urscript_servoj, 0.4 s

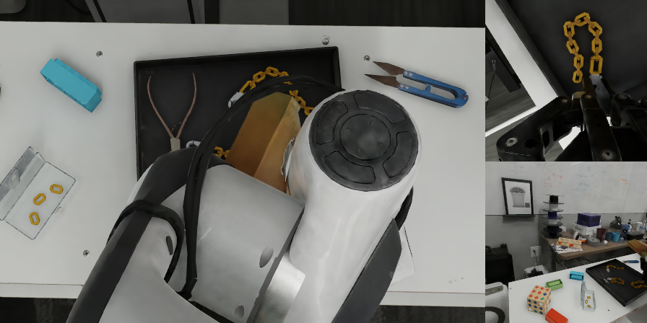R joints 21 38 -26 -119 30 150 89, 573 -62 24, 0 0 -100, 90 -43 0, 13. Camera 448 5 858, 22 2 -98, 1 -100 -2
servoj([0.3722, 0.6635, -0.4550, -2.0686, 0.5243, 2.6200, 1.5468])
rq_move(218)

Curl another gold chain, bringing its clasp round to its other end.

servoj([0.3788, 0.6607, -0.4529, -2.0786, 0.5250, 2.6266, 1.5517])
rq_move(254)
